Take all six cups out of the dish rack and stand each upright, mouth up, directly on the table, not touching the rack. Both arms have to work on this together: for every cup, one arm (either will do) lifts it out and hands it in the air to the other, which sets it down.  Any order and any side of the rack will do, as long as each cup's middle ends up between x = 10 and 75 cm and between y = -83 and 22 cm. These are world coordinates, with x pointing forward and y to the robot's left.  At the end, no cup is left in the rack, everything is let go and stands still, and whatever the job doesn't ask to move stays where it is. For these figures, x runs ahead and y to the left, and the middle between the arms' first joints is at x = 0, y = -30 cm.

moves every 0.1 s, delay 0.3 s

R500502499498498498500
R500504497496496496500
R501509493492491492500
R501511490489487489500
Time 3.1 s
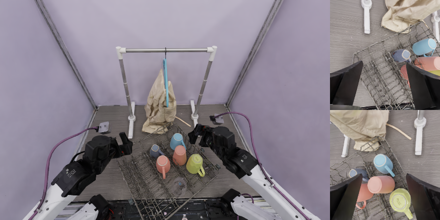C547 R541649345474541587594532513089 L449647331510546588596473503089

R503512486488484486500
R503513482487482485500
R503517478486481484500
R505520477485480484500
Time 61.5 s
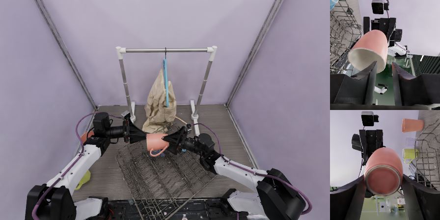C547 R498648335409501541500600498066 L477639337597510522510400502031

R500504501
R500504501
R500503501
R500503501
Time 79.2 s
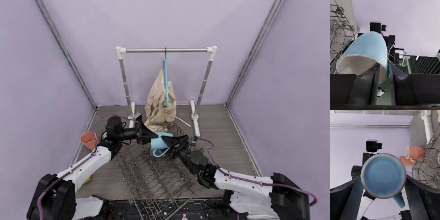C547 R498649336443501582501600499076 L492640336598505521504400504006

L503497502502500499494
R500501500499500500514 L502497501
R500501499500500500514 L502497501
R504501499500499500513 L497497501501500500494
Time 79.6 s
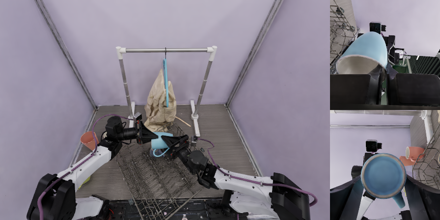C547 R498649337443502582501600499076 L492640336598505521504400503006

R509504499 L491495500
R518504499500498497500 L478496500500499506494
R525507499501497494500 L467499500499498511494
R525512501504495487500 L454505503497494518494
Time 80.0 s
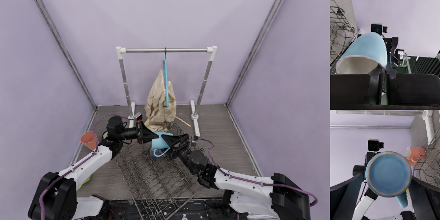C547 R499648336443500582501600500089 L492640337598505521504400504006

R519520503507493481500 L448512502496493522494
R505534504507490474500 L448521497492495525494
R494547504506488469500 L450524492490497526494
R487553503505486467500 L451523490489499526494
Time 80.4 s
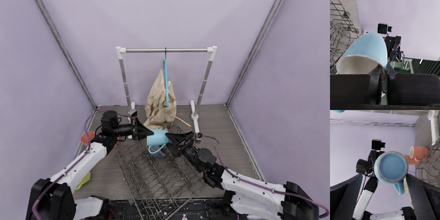C547 R504642336439495579501600506089 L484637340596514526513401504006

R486553504505486466500 L451523489489499525494
R487550505506486467500 L451521486488499524494
R489549505506487467500 L451517484489499523494
R490551505506487467500 L452513485489499522494
